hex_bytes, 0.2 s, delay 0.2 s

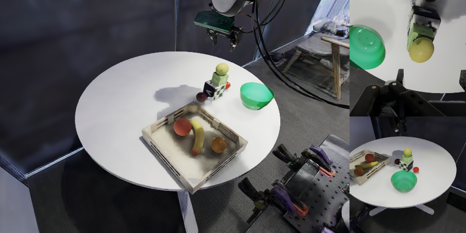R 202 328 733, 19 95 24, -75 -2 66, 79. Camera 597, 1 71 71, 100 -1 0

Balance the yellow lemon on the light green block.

7FE8007FC8008008001B2
